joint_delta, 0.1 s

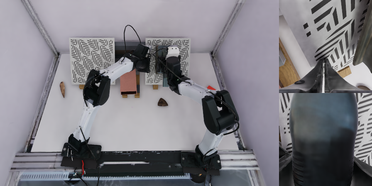R joints 28 102 66 20 19 7, 489 -110 187, 96 13 -25, 13 -99 -1, 66. L joints -31 135 116 -29 4 -21, 504 -13 89, 55 -40 -74, -27 -92 29, 0. Camera -173 -6 928, 51 4 -86, 8 -100 0

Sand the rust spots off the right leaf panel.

R500535492558533498459 L501515497489489504500
